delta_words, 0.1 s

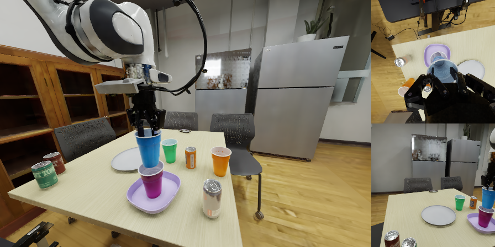R -131 146 372, 0 100 1, -92 0 40, 54. Camera 388, -1 27 96, 100 3 0

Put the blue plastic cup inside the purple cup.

R down 10 away 2 tipaway 0
